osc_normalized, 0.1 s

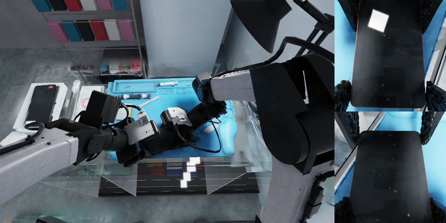R 271 -8 15, -29 76 -58, 94 35 -1, 75. L 243 64 36, 19 -53 -83, -93 -36 1, 73. Camera 53 -8 572, 49 0 -87, -2 -100 -1

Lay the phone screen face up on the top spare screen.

[0.001, 0.000, -0.002, 0.000, 0.000, 0.000, -0.55, -0.007, 0.008, 0.007, -0.014, -0.001, -0.001, -0.35]
